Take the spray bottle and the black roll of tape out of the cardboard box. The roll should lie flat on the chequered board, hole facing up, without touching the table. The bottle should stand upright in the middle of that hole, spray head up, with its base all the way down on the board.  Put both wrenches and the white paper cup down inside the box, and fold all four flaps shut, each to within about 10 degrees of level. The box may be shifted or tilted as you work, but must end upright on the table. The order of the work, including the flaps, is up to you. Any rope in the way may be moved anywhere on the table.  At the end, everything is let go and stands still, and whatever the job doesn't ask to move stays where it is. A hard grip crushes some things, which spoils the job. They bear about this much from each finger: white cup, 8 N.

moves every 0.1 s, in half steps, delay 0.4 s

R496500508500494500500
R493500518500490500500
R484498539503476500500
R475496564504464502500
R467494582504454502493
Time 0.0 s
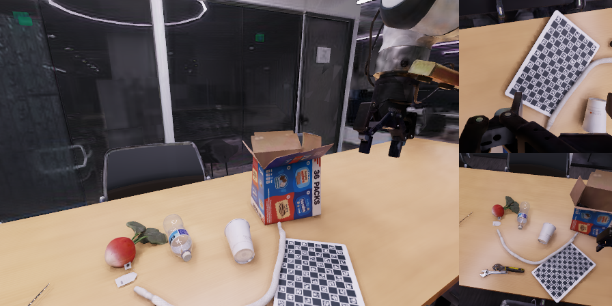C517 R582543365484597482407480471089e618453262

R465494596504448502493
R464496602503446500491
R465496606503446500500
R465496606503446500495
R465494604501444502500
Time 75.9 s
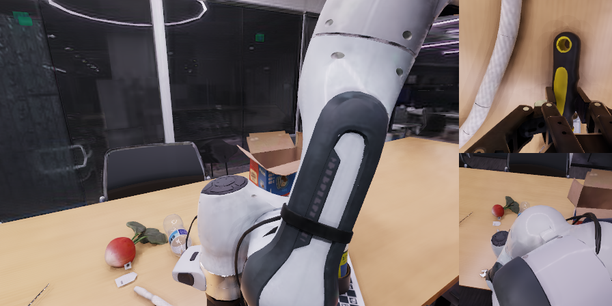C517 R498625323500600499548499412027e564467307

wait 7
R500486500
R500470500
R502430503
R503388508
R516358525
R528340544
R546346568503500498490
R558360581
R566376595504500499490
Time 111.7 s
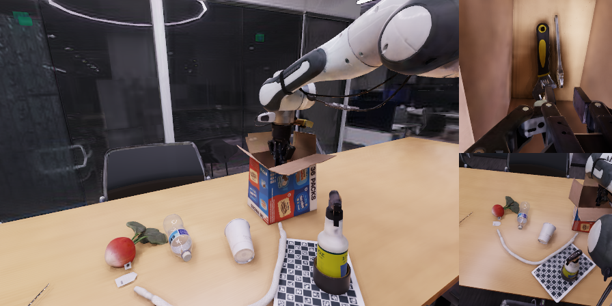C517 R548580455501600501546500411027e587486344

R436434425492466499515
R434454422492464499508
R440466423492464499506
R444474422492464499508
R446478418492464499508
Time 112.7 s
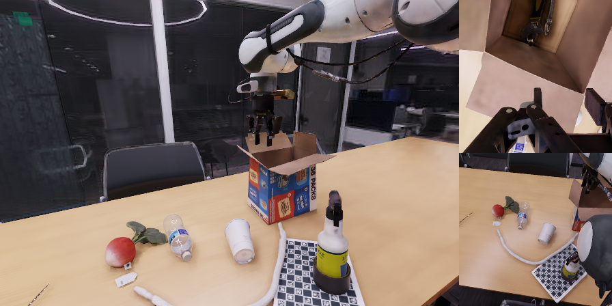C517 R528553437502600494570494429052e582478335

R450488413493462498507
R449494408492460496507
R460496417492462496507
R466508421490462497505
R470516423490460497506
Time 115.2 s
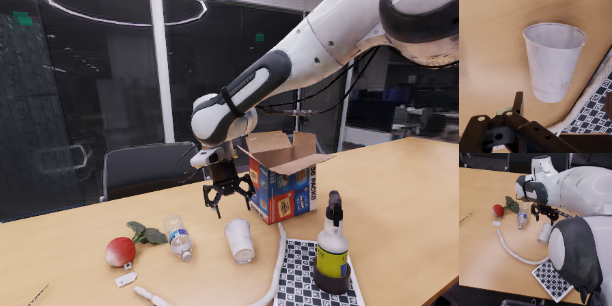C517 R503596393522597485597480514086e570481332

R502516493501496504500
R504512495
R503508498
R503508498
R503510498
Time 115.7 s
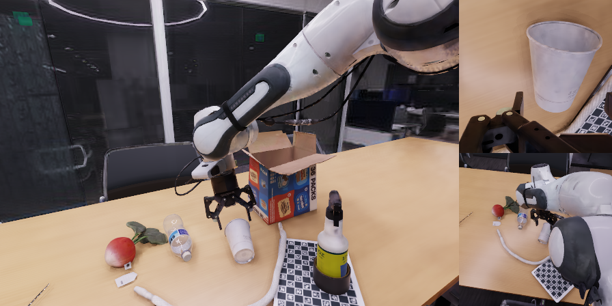C517 R504604391522596485597480516086e570483333

R503504498
hold
R500494500
R500492500
R500490500
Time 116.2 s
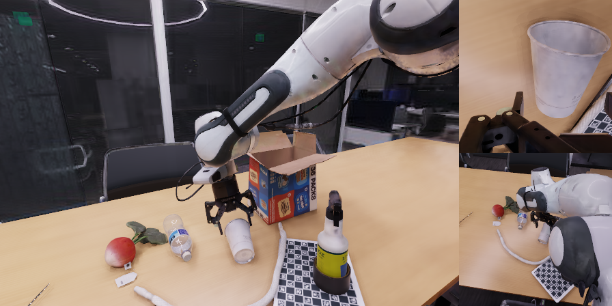C517 R504607391522596485597480517086e569483333

R502490499
R504490499
R506490498
R505490496
R504492495
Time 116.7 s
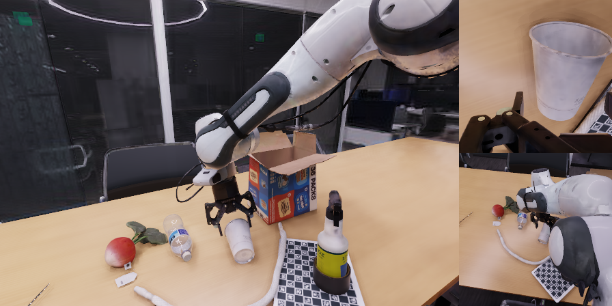C517 R504608391521597486597481517086e569484334

R501496494
R499498496
R498500497
R496502498
R496502498
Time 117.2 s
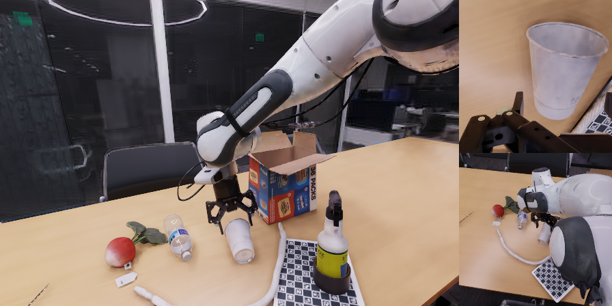C517 R505607391521597487597481517086e570482333

R496502498
R496502498
R496502498
R497502500
hold
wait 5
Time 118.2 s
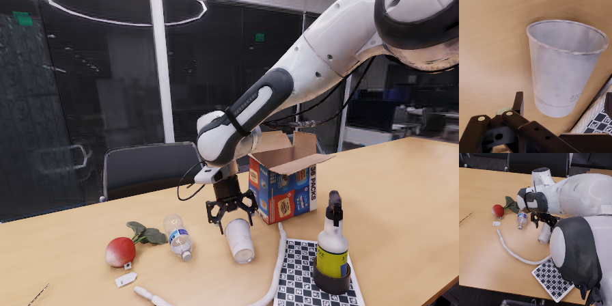C517 R505607390521597486597482517086e570482333

hold
R500510500
R502516499
R506532495500502500500
R512544493
R515548494499504498500
R514536495
R512530499502506499500
R510524500503506498500
R510522500503506498500
R510520500503506498500
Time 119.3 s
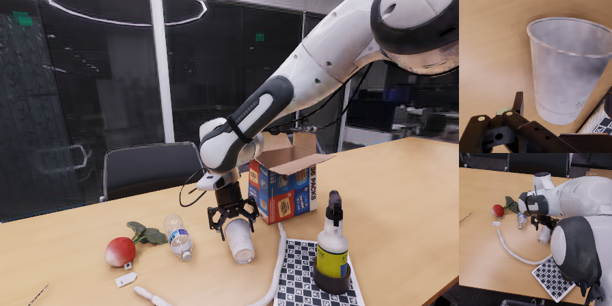C517 R506612389520597485597483517086e570483334

R510522500503506498500
R508516501503504498500
R508516501503504498500
R508514501503504498500
R507512502505504496500
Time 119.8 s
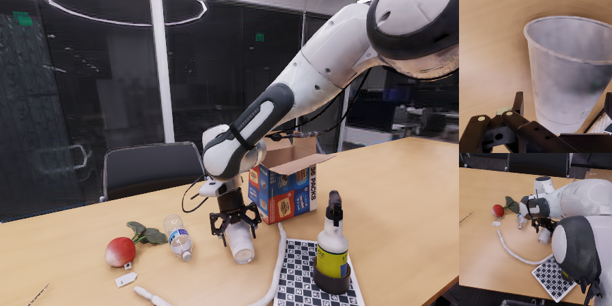C517 R507616388519597484597483516086e570485335

R507510502505504496500
R505508504505504496500
R505508504
R506506505
R506506505
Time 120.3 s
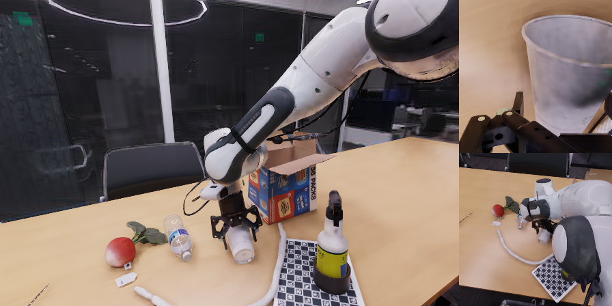C517 R507618388519597484597484515086e570485336

R505504504
R502504503
hold
hold
hold
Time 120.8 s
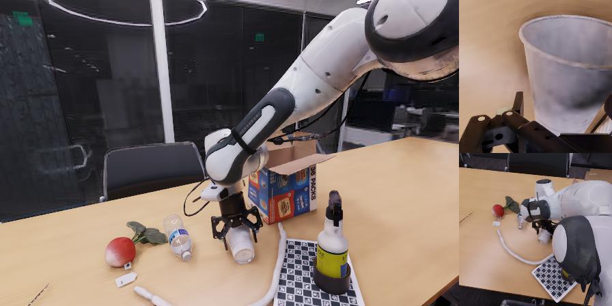C517 R508619388519597484598483514086e570485336

hold
R502500503
hold
hold
hold
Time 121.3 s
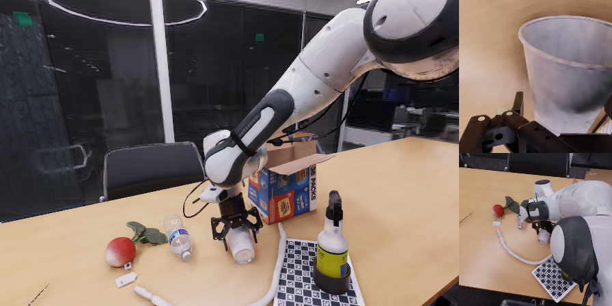C517 R508619388520597485597482513086e569486335

hold
R500498500498498501489
R500498500498498501489
R500498500498498501491
hold
hold
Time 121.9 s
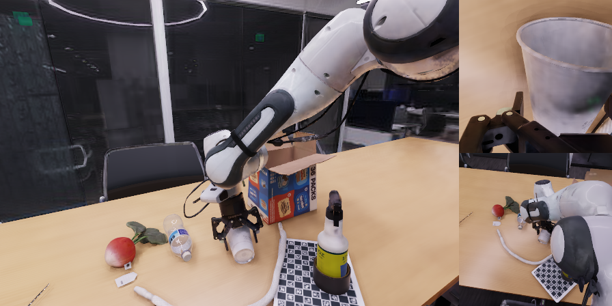C517 R508619388520597486597482513086e569486335

hold
hold
hold
hold
hold
R496500505
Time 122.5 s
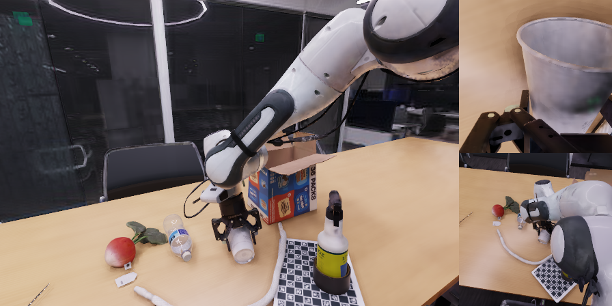C517 R508619388520597486597482514075e569486335

R496500511
R496502515
R497502512
R496504508
R498506504
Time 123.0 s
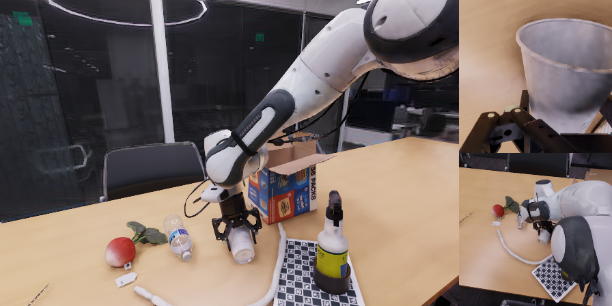C517 R508619389520597485597482514075e570486336

R497506502
R497506500
R497504500
R499504498
hold
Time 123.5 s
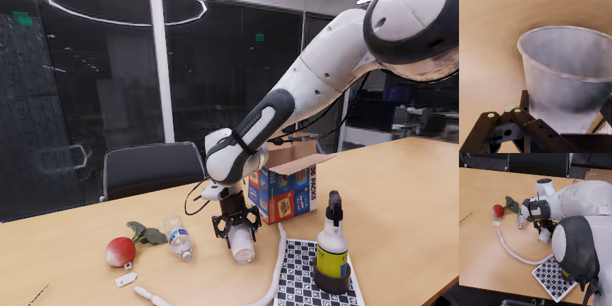C517 R508619390519597486597483514075e570486336

hold
hold
hold
R500500500
R500504503
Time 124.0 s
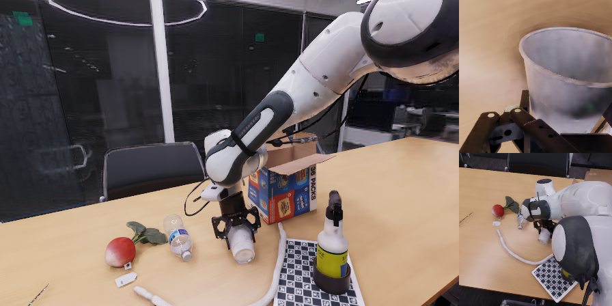C517 R508620390519597485597483514075e570487336

R501506504
R501508504
R501508504
R502506503
R502504503
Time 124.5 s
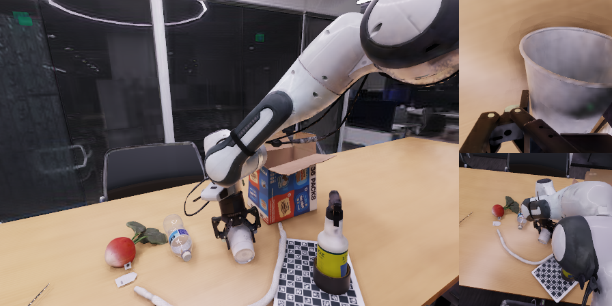C517 R508620390520597485597482514075e569487337

R502502503
R504500505
R502500506
R502500503
R502500503
